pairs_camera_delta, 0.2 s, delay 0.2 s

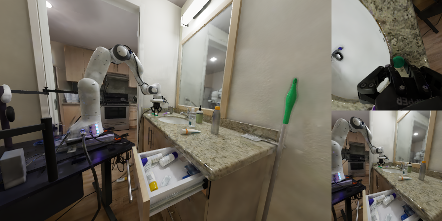R -109 48 1070, -5 99 12, -100 -5 0, 31. Camera 232, 5 -99 -13

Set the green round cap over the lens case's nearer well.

position x=-58 y=-33 z=+61 rotation rx=+0.4 ry=+0.0 rz=+0.2 grip=-31
